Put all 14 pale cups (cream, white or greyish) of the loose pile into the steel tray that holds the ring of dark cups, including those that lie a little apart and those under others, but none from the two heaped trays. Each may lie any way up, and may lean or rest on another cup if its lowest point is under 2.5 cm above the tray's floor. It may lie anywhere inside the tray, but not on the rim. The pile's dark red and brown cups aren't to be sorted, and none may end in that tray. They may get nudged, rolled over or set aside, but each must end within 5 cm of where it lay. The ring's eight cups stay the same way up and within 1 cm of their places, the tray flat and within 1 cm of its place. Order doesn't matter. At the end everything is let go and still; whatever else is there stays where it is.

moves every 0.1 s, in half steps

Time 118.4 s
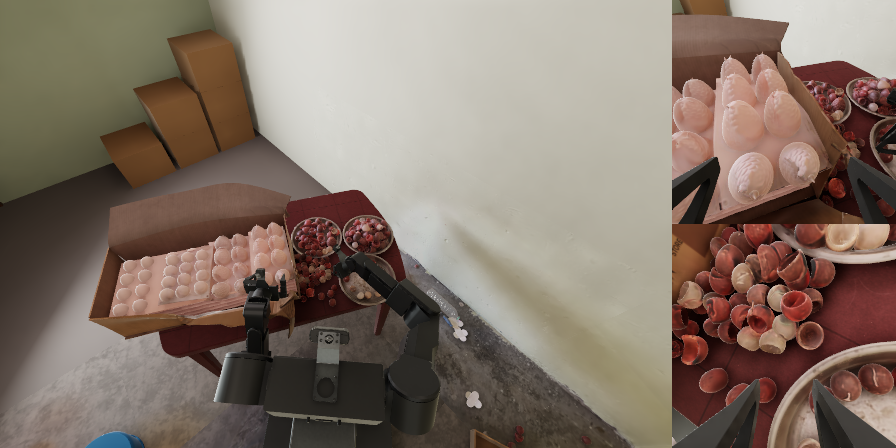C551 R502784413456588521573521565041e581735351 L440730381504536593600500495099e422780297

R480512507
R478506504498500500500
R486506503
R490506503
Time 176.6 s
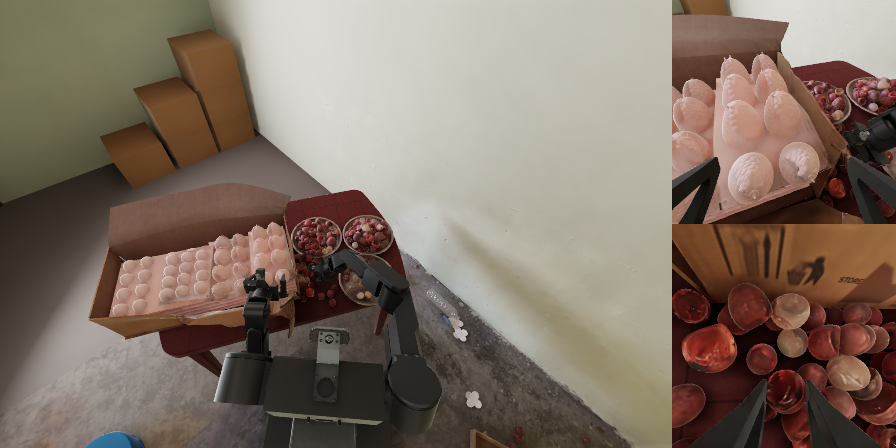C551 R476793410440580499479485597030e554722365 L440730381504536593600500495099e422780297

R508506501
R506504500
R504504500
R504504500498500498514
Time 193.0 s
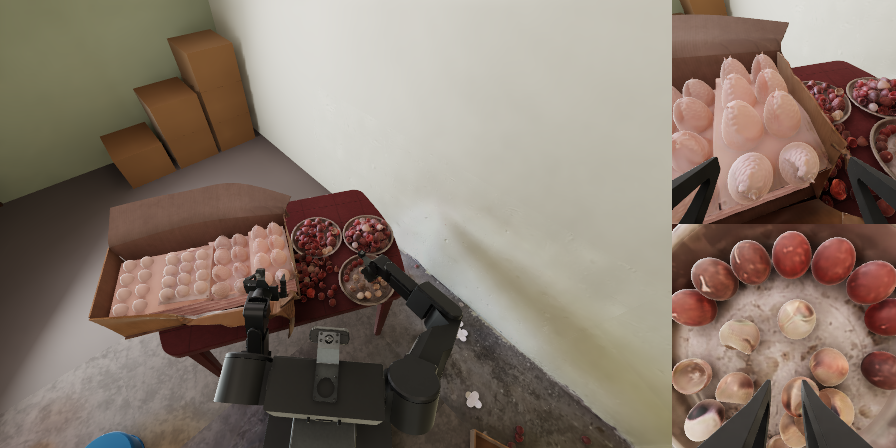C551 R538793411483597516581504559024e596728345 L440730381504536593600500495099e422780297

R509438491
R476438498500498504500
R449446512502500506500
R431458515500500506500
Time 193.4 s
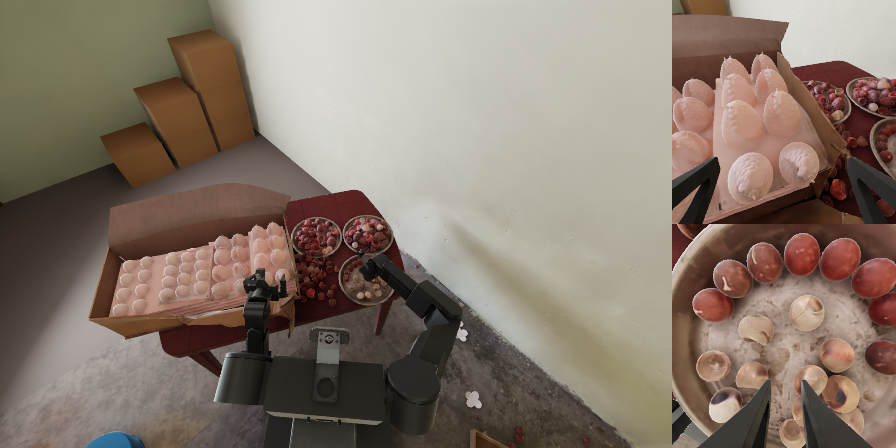C551 R534789409484598513582506557024e595728346 L440730381504536593600500495099e422780297

R429466511501496508500
R435470513501498508500
R441472514498502506500e464478533
R423472515496500506500e453478539
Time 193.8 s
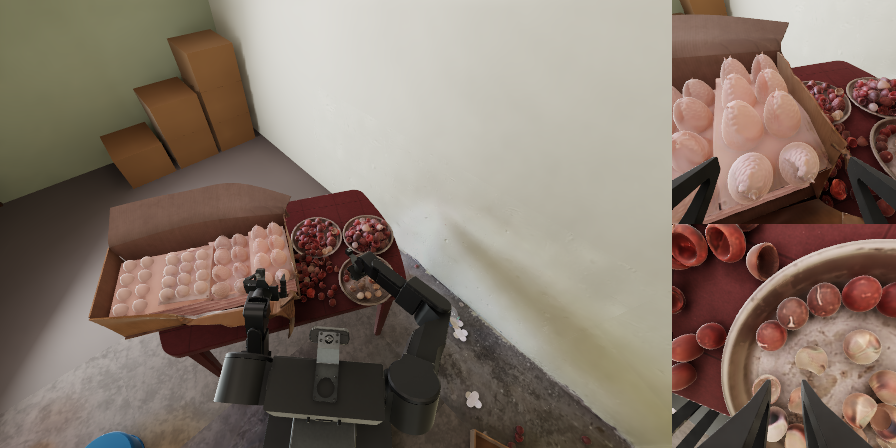C551 R520787409478597510581512558024e587729351 L440730381504536593600500495099e422780297

R445474518
R447480514498500504500
R447486512496502504500
R429484513496502506500
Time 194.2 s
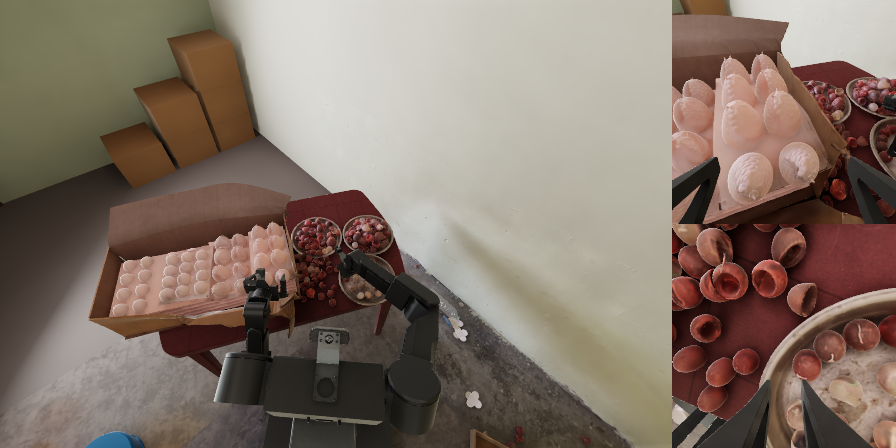C551 R507786410476597507580515557024e579728356 L440730381504536593600500495099e422780297

R441480510e460476527
R447478514498500504500e462472527
R451478521498502500500
R429478517496502504500
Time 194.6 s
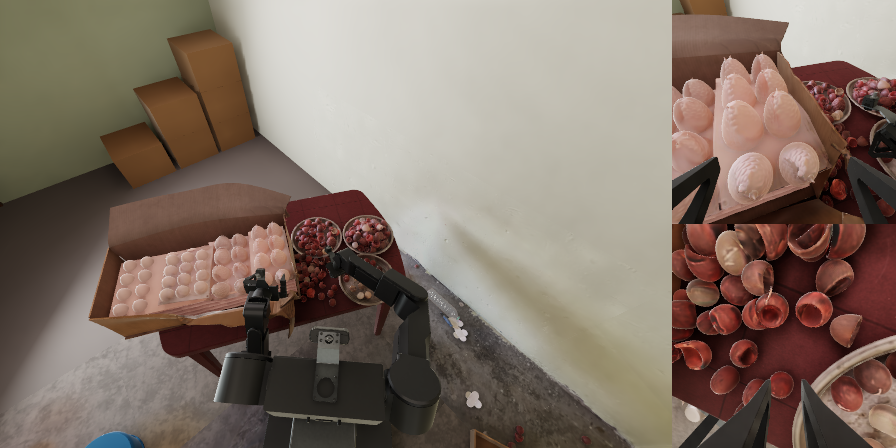C551 R495786410474597504580519557024e569727360 L440730381504536593600500495099e422780297

R443478510
R449478514498502506500
R447480520496504504500
R435480519496502504500e439474520
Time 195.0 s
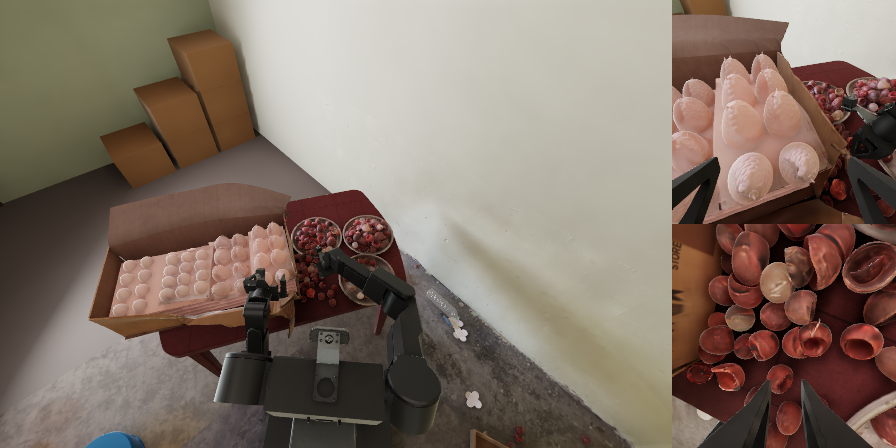C551 R483787409471596500579524556024e559728362 L440730381504536593600500495099e422780297

R441474514498500506500
R467486518
R481500517500504502500
R479504512
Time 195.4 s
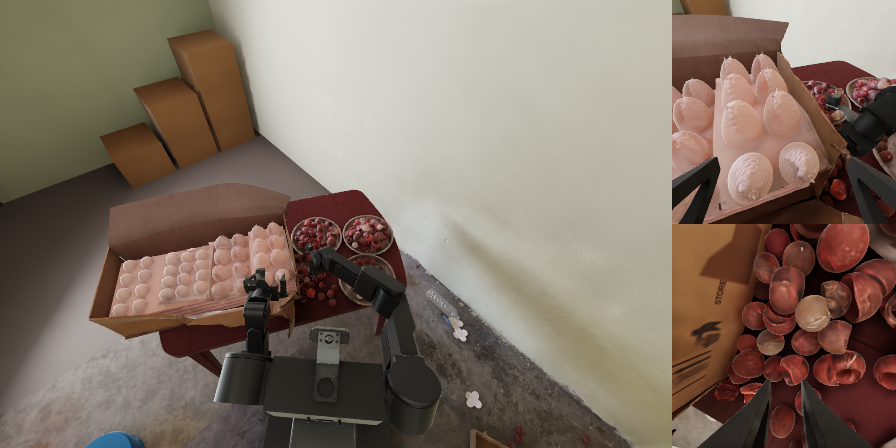C551 R475786411469595499579526556024e551726364 L440730381504536593600500495099e422780297

R476502506
R480500503498502502500
R486502503e482484507
R490504505e484484507
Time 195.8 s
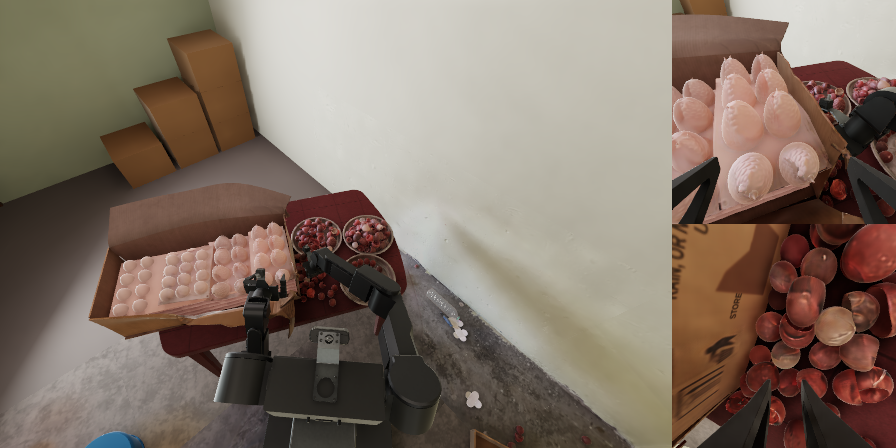C551 R470789410468595497579528555024e546726364 L440730381504536593600500495099e422780297

R495498510500500498500
R489486515
R487486513
R493484513
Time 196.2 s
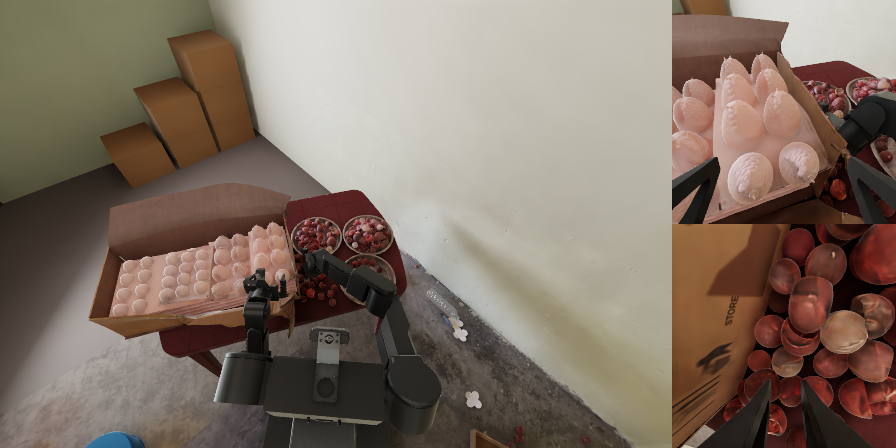C551 R469791410469595497579528555024e543726364 L440730381504536593600500495099e422780297

R499482512
R501482512
R501482512
R503484512
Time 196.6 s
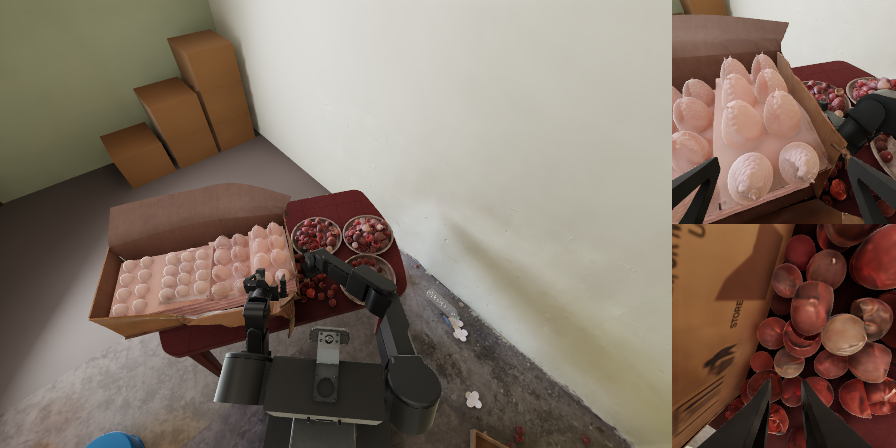C551 R468790410468595497579528555024e543725364 L440730381504536593600500495099e422780297

R503490508
R502496504
hold
hold
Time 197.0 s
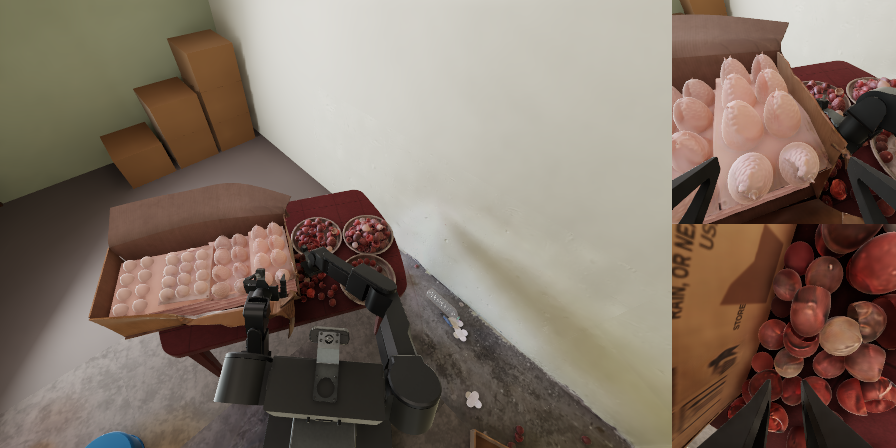C551 R468789411468595497579528555024e543724365 L440730381504536593600500495099e422780297

R500504500500500500511
R498510498500500500512
R496516496500500500507
R496514494
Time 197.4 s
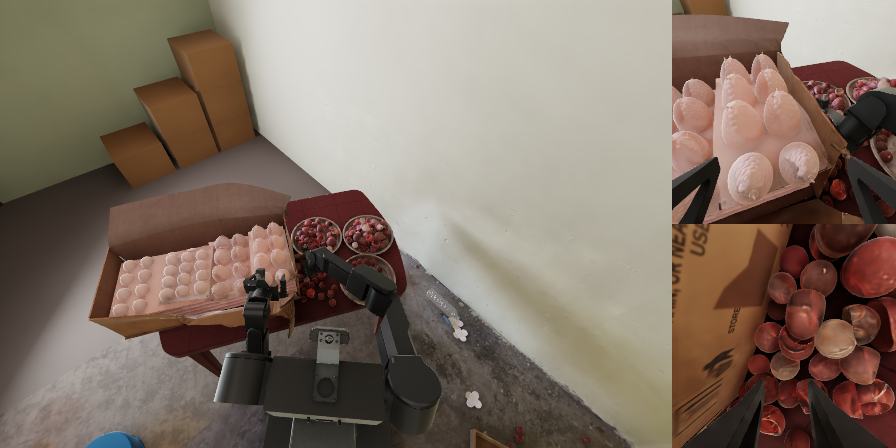C551 R469789412468595498579528554034e543724365 L440730381504536593600500495099e422780297

R491518491
R489522489
R487524485
R489528483
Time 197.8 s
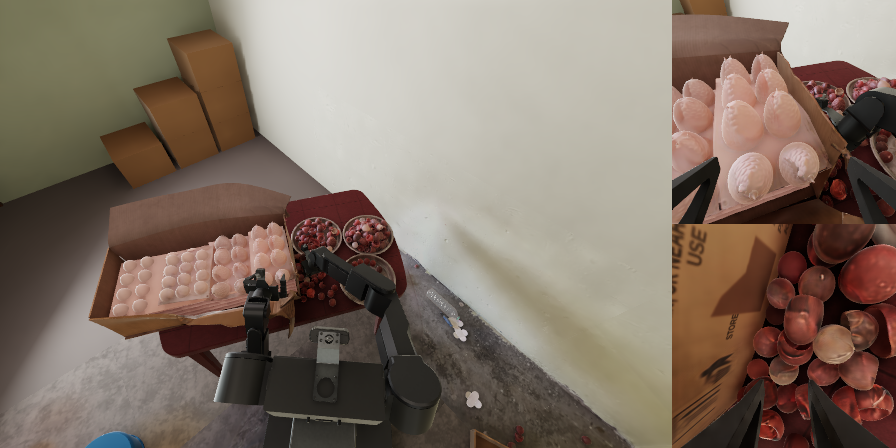C551 R468790413467594499579528554034e542725364 L440730381504536593600500495099e422780297

R489534481
R488538479
R490538477
R490534479
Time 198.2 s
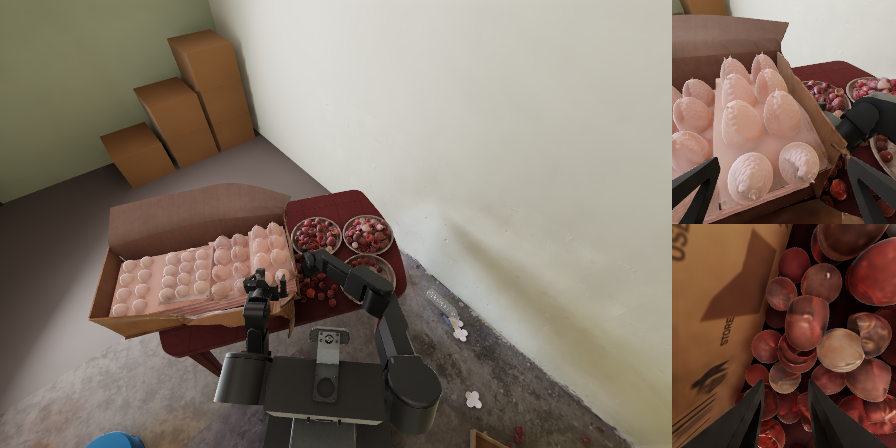C551 R467792412467594499579529554034e541726364 L440730381504536593600500495099e422780297

R493530482
R493528482
R493528482
R491530481
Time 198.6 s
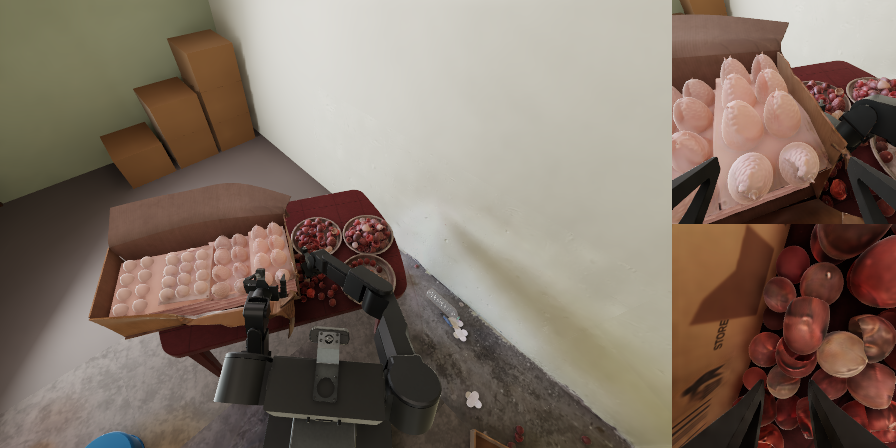C551 R467794412467594499579529554034e540726364 L440730381504536593600500495099e422780297

R491532483
R491528481
R495524482
R495520482
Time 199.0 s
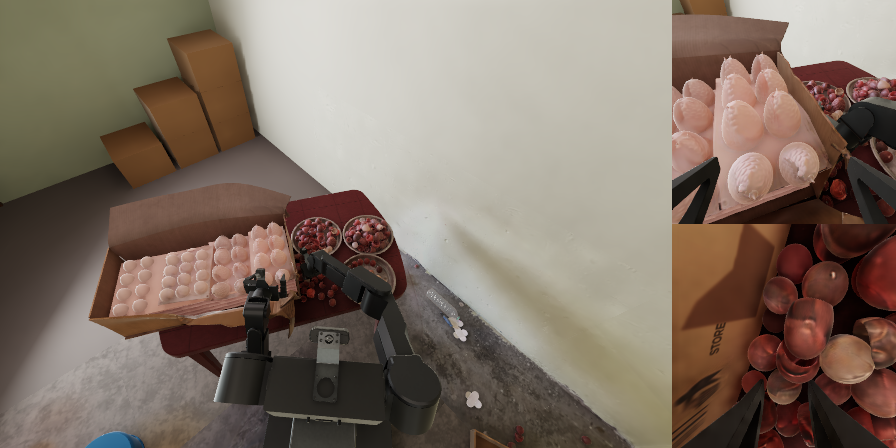C551 R466795412467594499579529554034e539727364 L440730381504536593600500495099e422780297

R495520482
R495520482
R495520482
R495518484
R495508492
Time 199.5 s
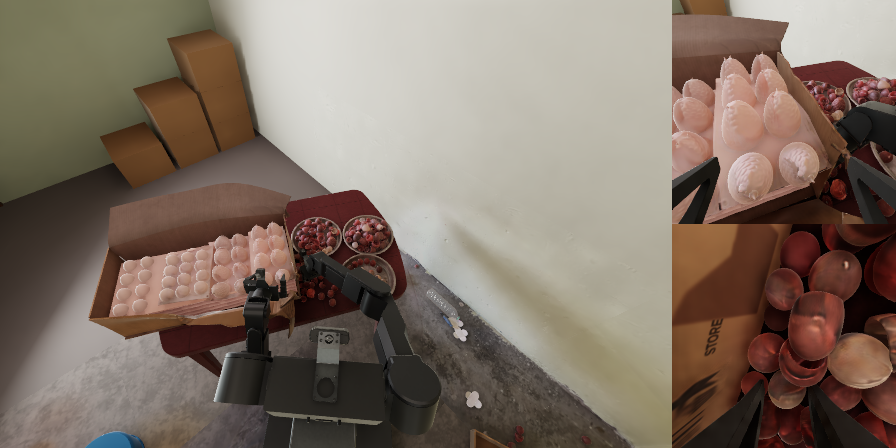C551 R466797411467594498579529554034e538728363 L440730381504536593600500495099e422780297

R498506494
R500504496
R500504496
R500504498
R500504496
R500504498
R500504498
R500504498
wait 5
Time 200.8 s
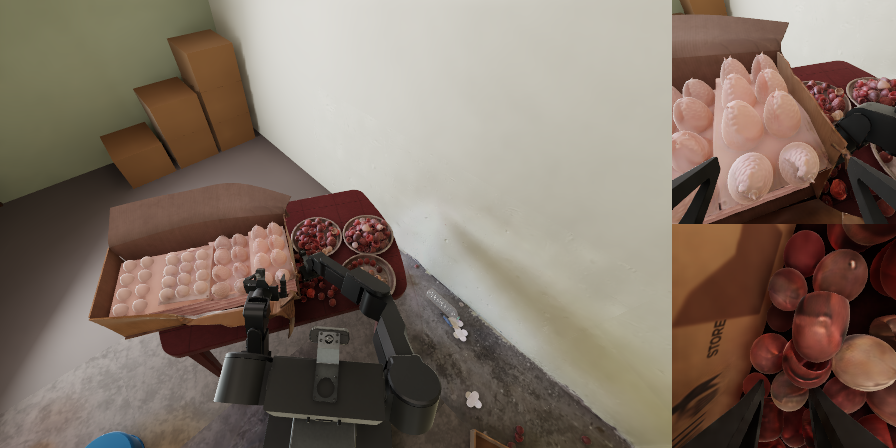C551 R465797410467594498579529555034e538728363 L440730381504536593600500495099e422780297

hold
hold
hold
hold
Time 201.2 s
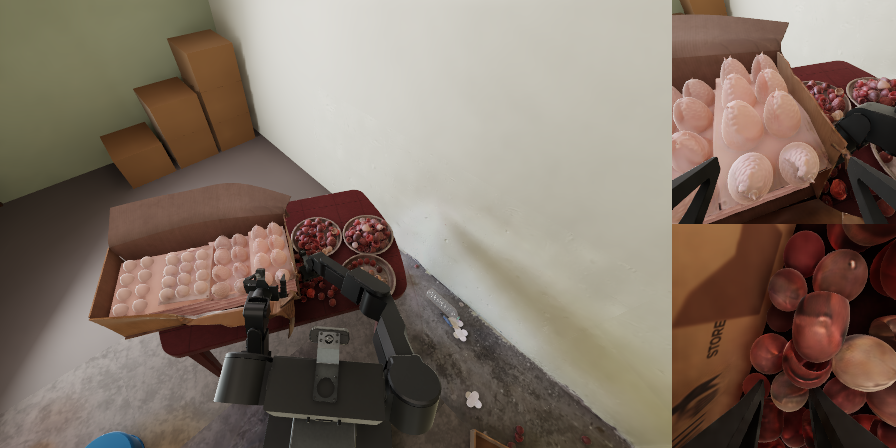C551 R465797410467594498579529555034e538728363 L440730381504536593600500495099e422780297

hold
R502502500500500500495
R502502498500500500495
R502502498500500500492
R502500498500500500492
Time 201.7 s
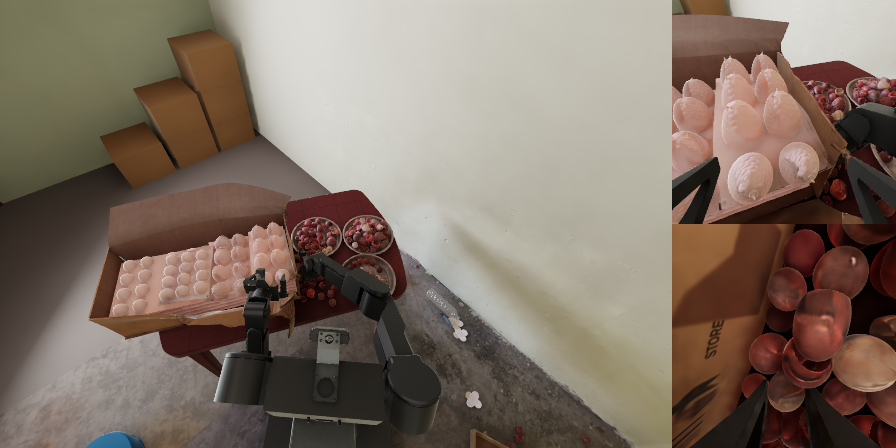C551 R465798410467594498579529555028e538728363 L440730381504536593600500495099e422780297

R502500500500500500492
R502500498500500500495
R502500498500500500495
R502486504500500500506
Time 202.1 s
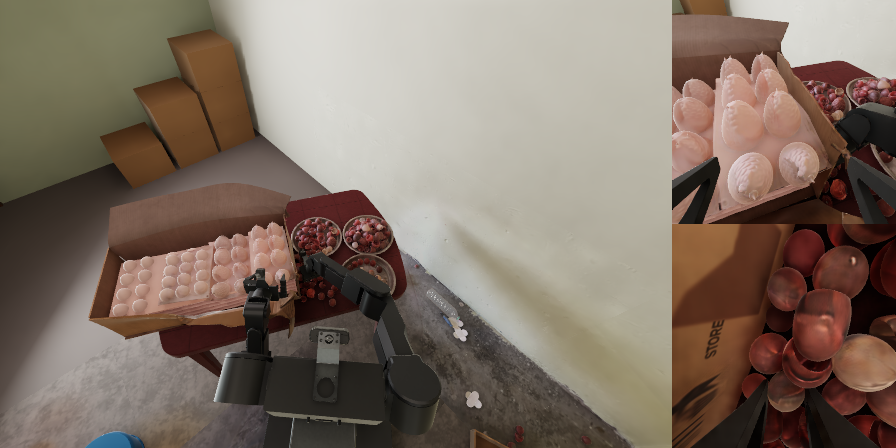C551 R465798410467594498579529555028e538728363 L440730381504536593600500495099e422780297

R503472512
R509434511
R515398515
R508406522508496505500
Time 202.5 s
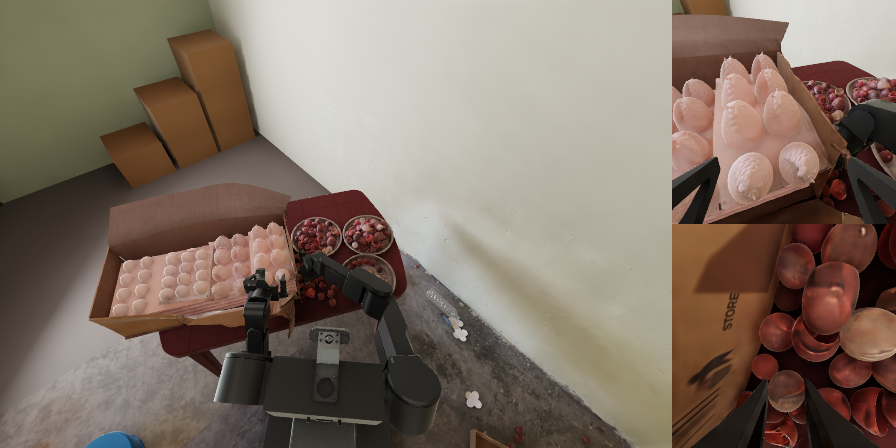C551 R467793408470595494580528554028e540727363 L440730381504536593600500495099e422780297

R509430535510498505500
R506458526506500504500
R505466520504502504500
R505466520504502504500
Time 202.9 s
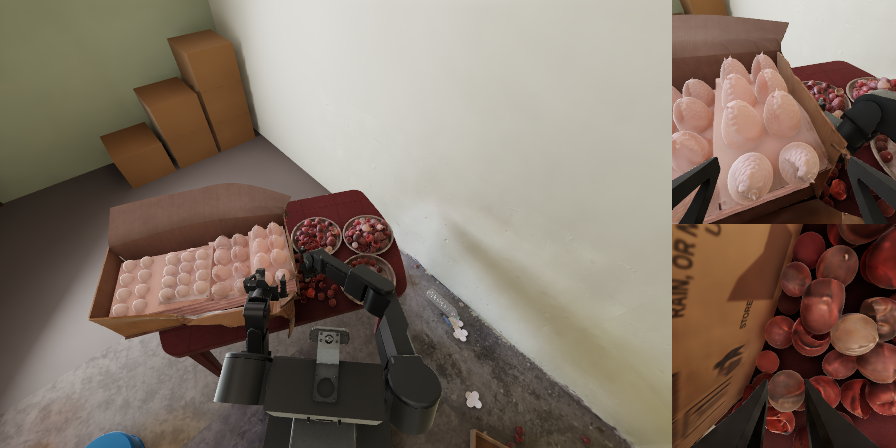C551 R467790409469595495579528554028e542725364 L440730381504536593600500495099e422780297

R505466520504500504500
R508470522506500502500
R507478516
R502492504
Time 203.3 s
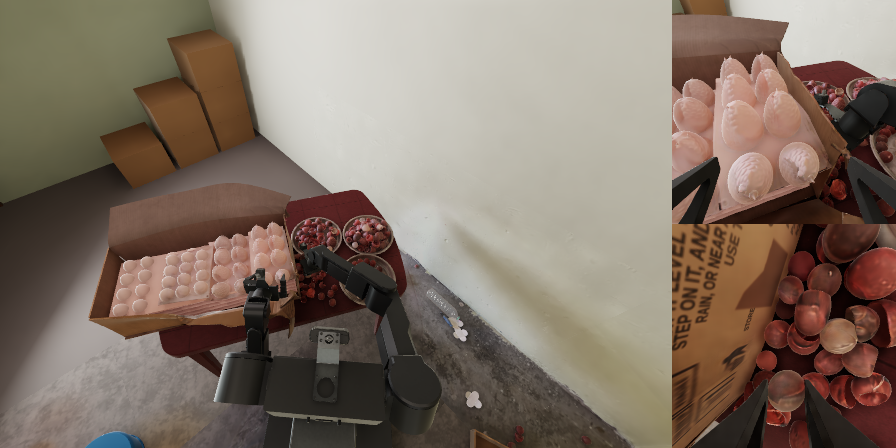C551 R468786411468595498579528555028e543723365 L440730381504536593600500495099e422780297

hold
hold
hold
R530494496
R558490492502502500500
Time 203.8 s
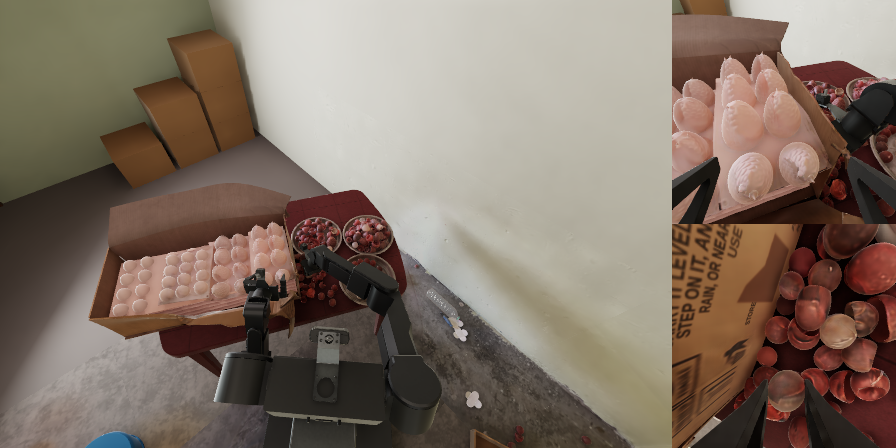C551 R471785411468595498579528555028e546723365 L440730381504536593600500495099e422780297

R580488492
R548496493
R535498487502498502500
R543500481
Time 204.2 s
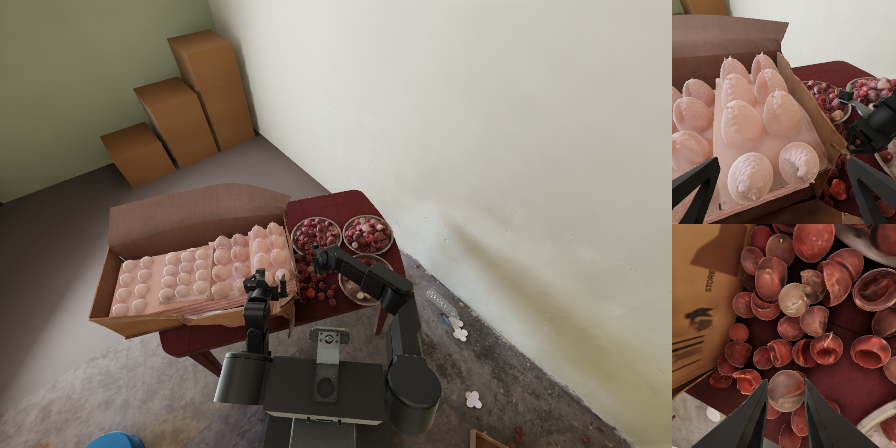C551 R482782410468595500579527555028e559723364 L440730381504536593600500495099e422780297

R571504481502498500500
R557514488
R547516483
R544514475500498500500
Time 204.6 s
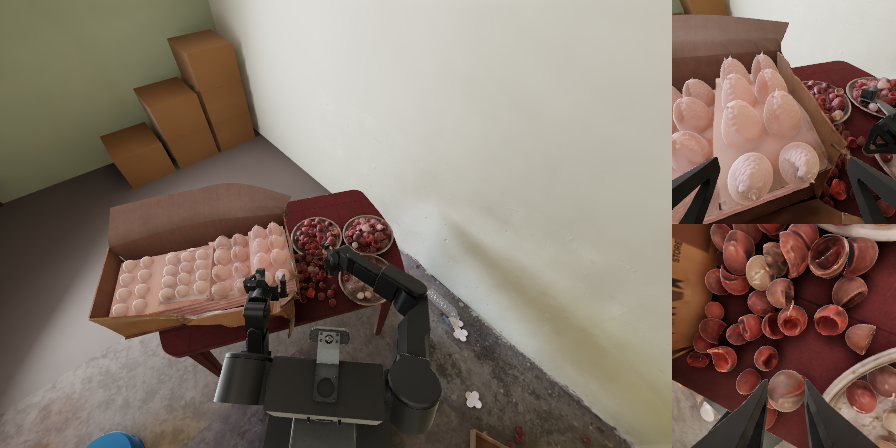C551 R494781409468595502580525555028e570722361 L440730381504536593600500495099e422780297

R566512475
R555516486
R549516486500500500500
R549512479
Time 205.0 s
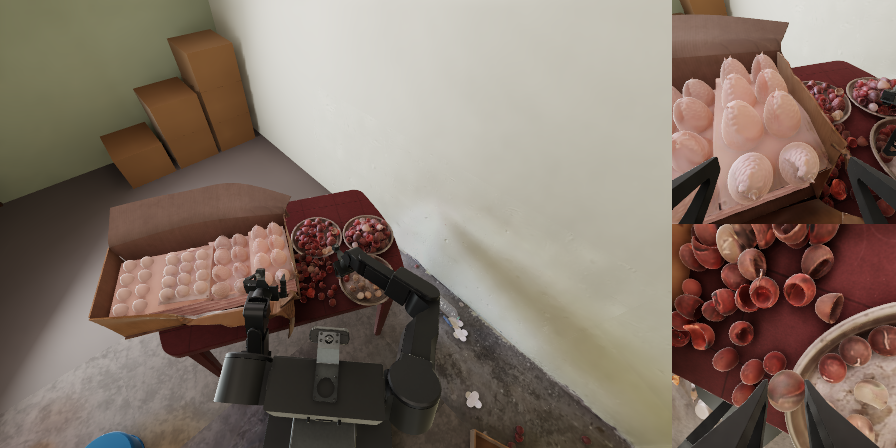C551 R504782408469595503580524555028e579722358 L440730381504536593600500495099e422780297

R570514475500500500500
R557518486
R547514485
R547512479500498500500e540496477
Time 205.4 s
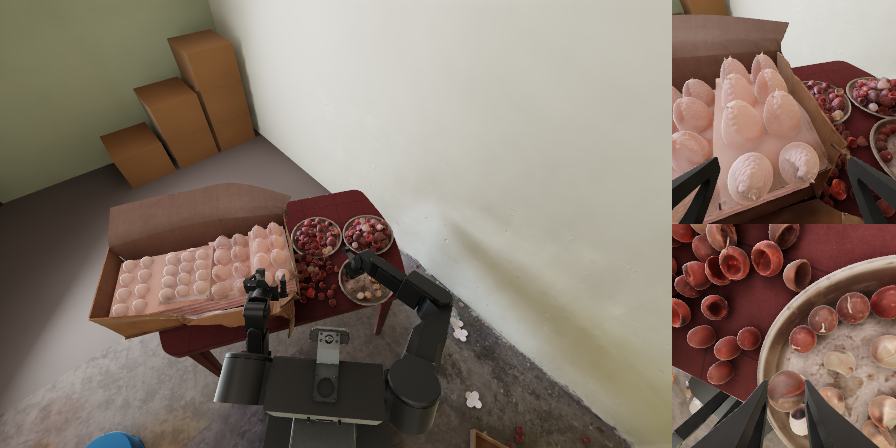C551 R516781406468595505580524555028e589721353 L440730381504536593600500495099e422780297

R569512479
R559516486
R549514486500502498500
R549512480
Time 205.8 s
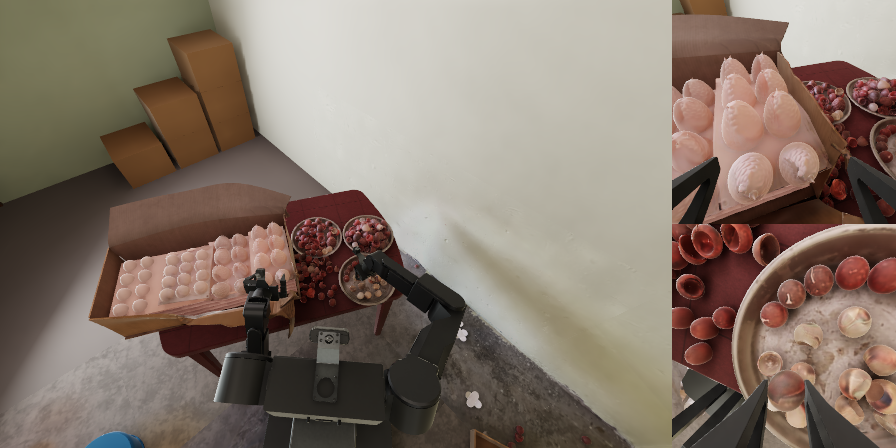C551 R526781405469595506581523555028e597720349 L440730381504536593600500495099e422780297

R573514477500500500500
R559518484
R549518482
R547512481500498500500
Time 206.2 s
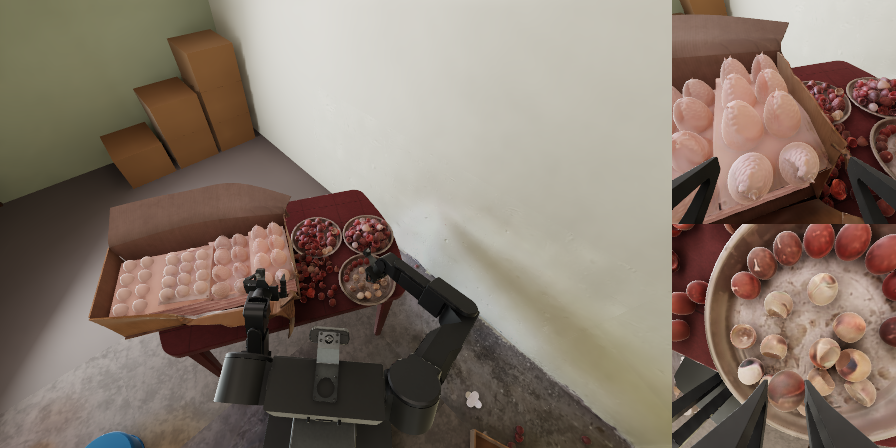C551 R539782403469595507580522556028e605717342 L440730381504536593600500495099e422780297

R569514481
R561518484
R541530487
R529538488500502500500
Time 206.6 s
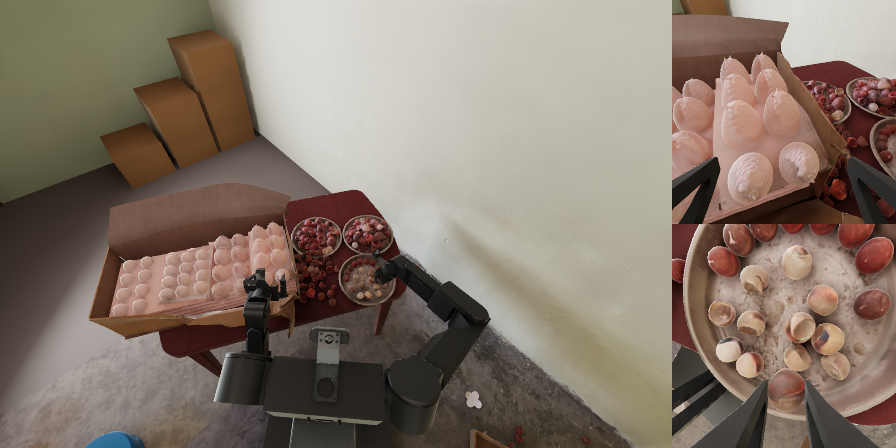C551 R548782401469595509580521557028e610716337 L440730381504536593600500495099e422780297

R537544487e510524477
R545542489496504496500
R540536493496506498500
R530528496
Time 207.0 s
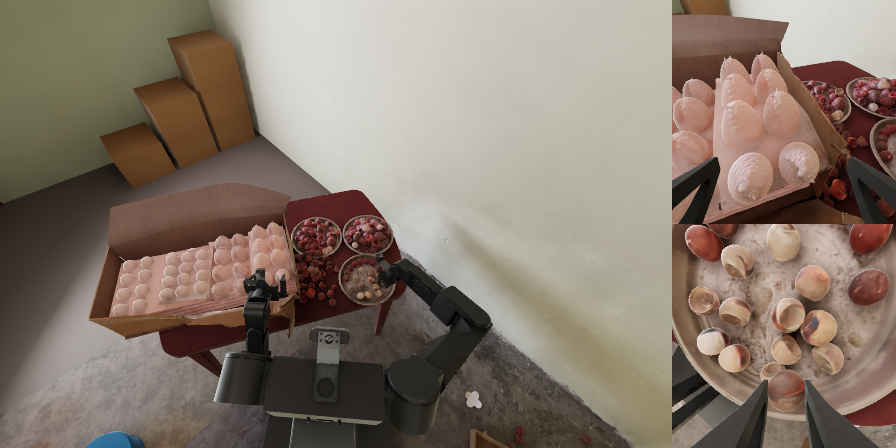C551 R552786400468594509580521556028e612718335 L440730381504536593600500495099e422780297

R522528494
R516534495
R512536495
R512538495
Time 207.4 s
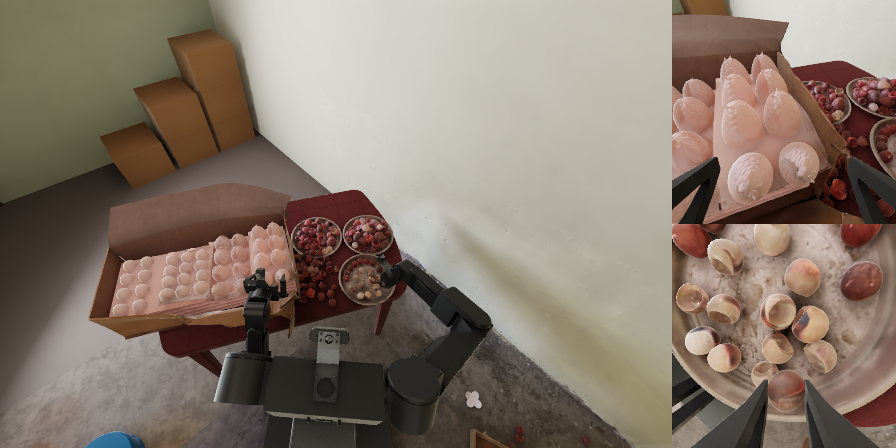C551 R554788400469594510580521556028e612719334 L440730381504536593600500495099e422780297

R506538494
R504532494
R504526494
R502522494
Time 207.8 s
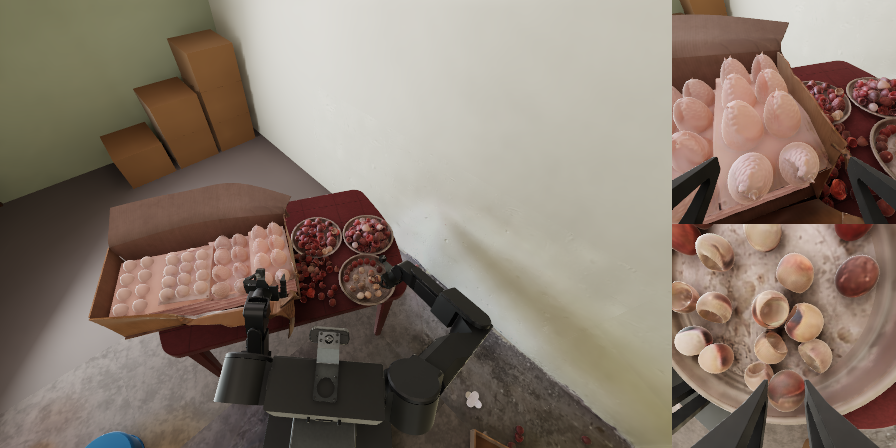C551 R555790400469594510581521555028e612719334 L440730381504536593600500495099e422780297

R502522494
R502522494
R498518494
R494510496
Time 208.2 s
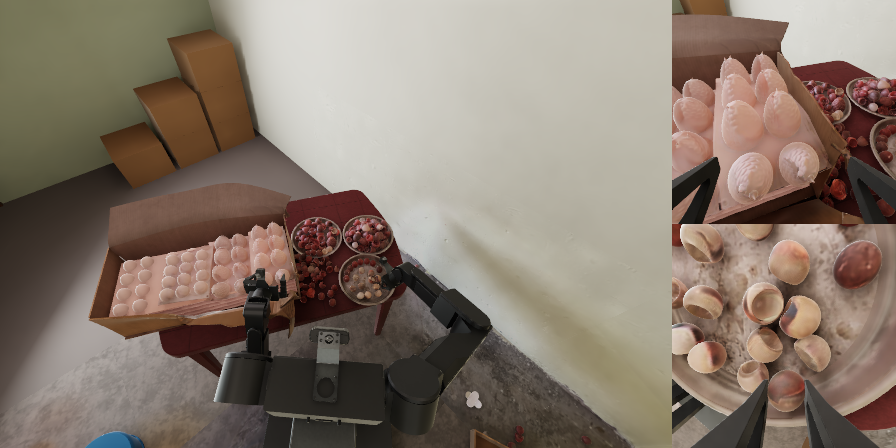C551 R556792399470595509582521554028e612720334 L440730381504536593600500495099e422780297

R492504499
R496502500
hold
hold
hold
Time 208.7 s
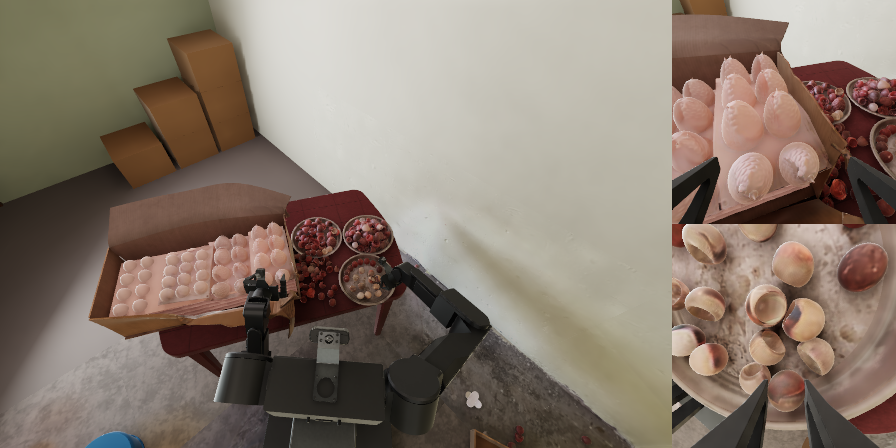C551 R555792400470595509581521554028e612720334 L440730381504536593600500495099e422780297

R500500498500500500514
R500500498500500500514
R498500498500500500510
hold
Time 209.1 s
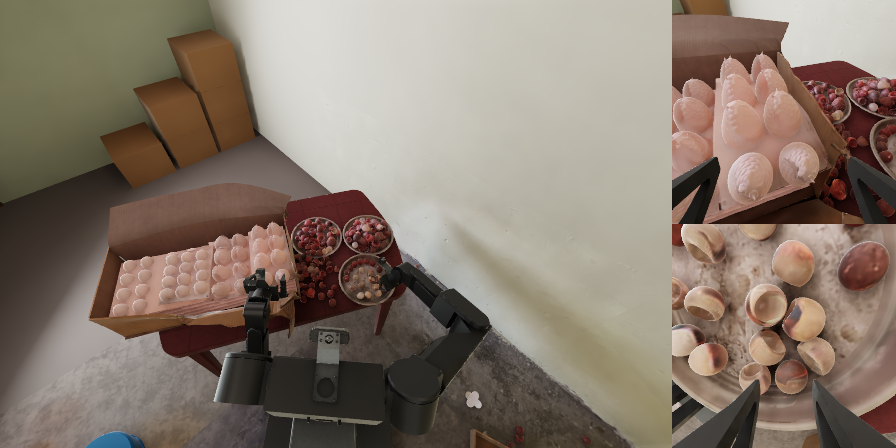C551 R556792399470595509581521554041e612720334 L440730381504536593600500495099e422780297

hold
hold
hold
R504464506
R509430511
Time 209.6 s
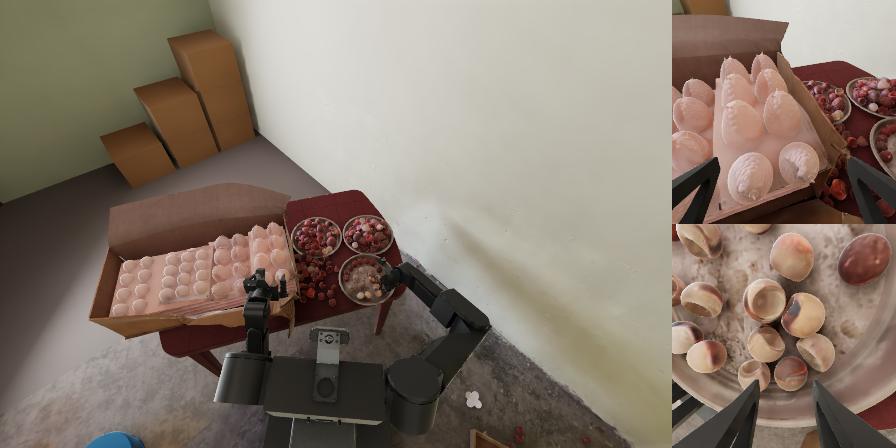C551 R556792398471595506581521554041e611720334 L440730381504536593600500495099e422780297

R476430526506502502500
R451438542512504501500
R432462531508502503500
R412474526508498503500
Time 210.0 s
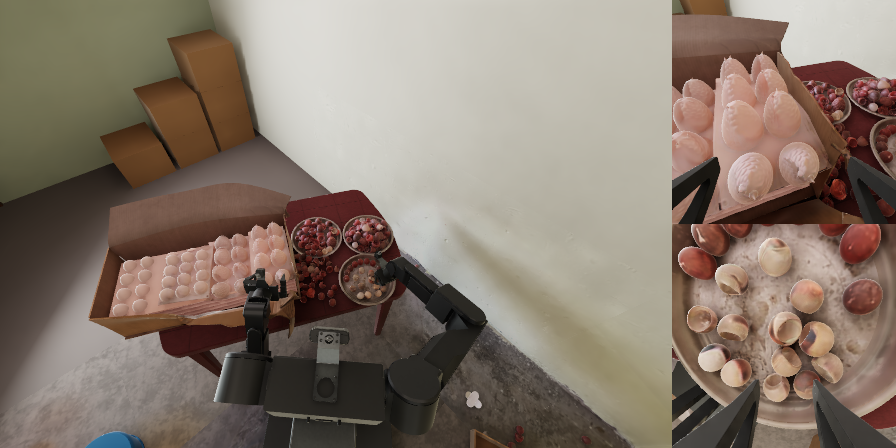C551 R548786403471595510584520550041e608720338 L440730381504536593600500495099e422780297

R414476528508500501500
R422476528506502502500e456518533
R422474530508500501500e454518533
R418478528506502506500
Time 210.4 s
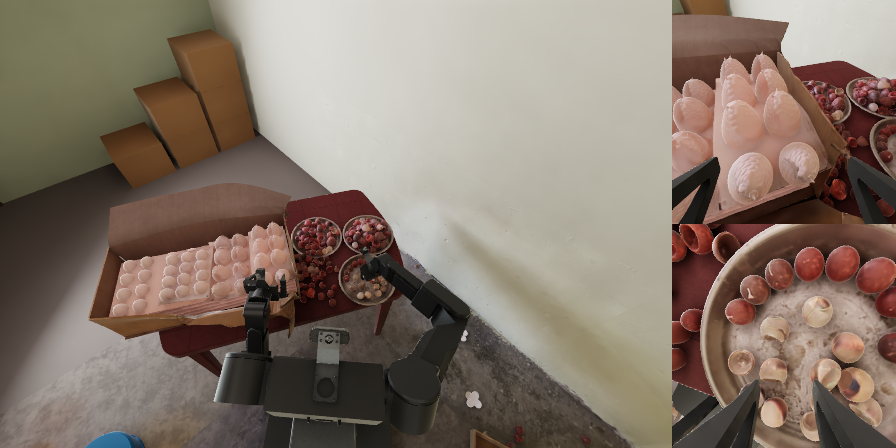C551 R532784408471595514585518549041e599723345 L440730381504536593600500495099e422780297

R425490521504504504500
R427492523
R432492525504504500500
R434492531504506500500
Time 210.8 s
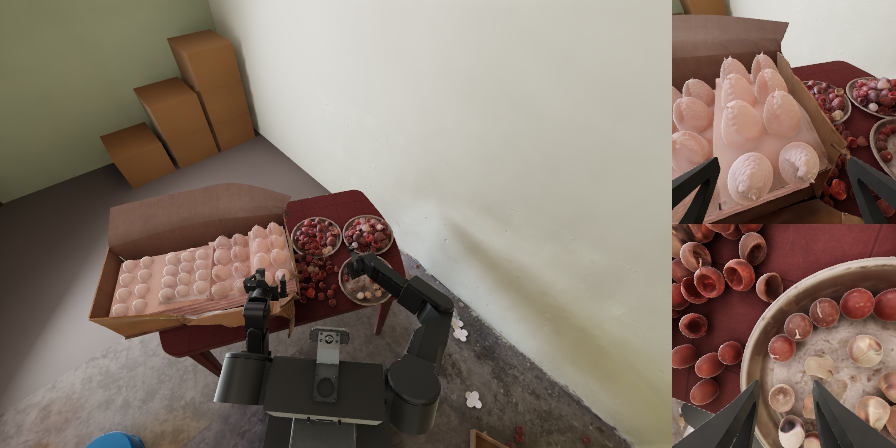C551 R517784410470594516586519547041e588727351 L440730381504536593600500495099e422780297

R432490529504506500500
R434488535506506500500
R434484535506504500500
R436480537506506500500e436504527
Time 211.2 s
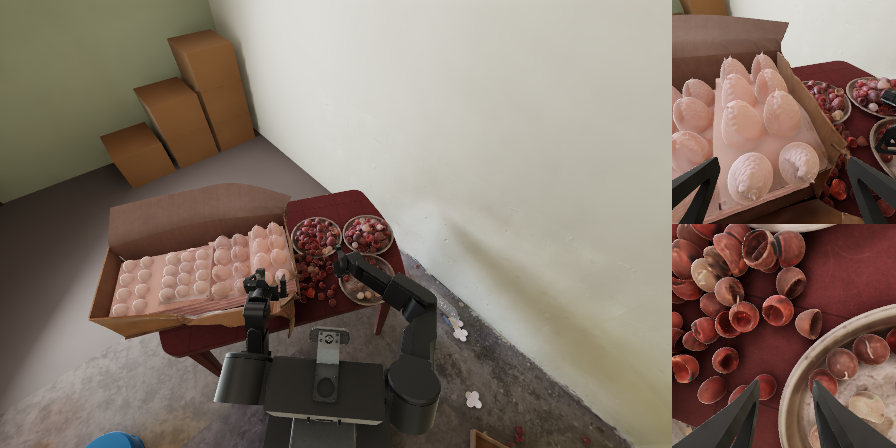C551 R502785414471594519587518545041e576729356 L440730381504536593600500495099e422780297

R437480539506506500500e433502523
R432484533504508502500
R436490533504508500500
R438490532504508500500
